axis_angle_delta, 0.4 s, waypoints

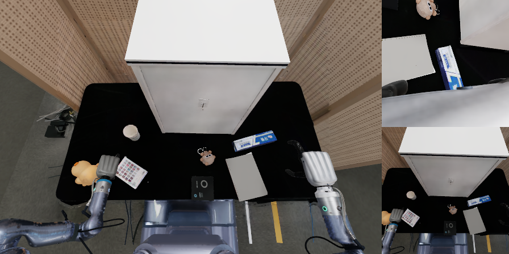R 316 -394 280, 40 43 -81, 91 -5 42, 96, tips -12 78 136, -17 158 142, -21 85 84, -35 80 71, -51 87 61. L 318 363 47, -1 26 -97, 100 1 -1, 90, tips -18 83 133, -12 158 137, 6 84 83, 22 84 71, 39 90 64. Camera 193 -25 891, 38 0 -93, -1 -100 0

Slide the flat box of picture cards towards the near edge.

right gripper: 9.5; index: 0.0 0.0 0.0
left position: 0.0 -0.7 -3.0; rotation: 0.01 0.08 -1.00 0.6; gripper: 9.5; thumb: 0.0 0.0 0.0; index: 0.0 0.0 0.0
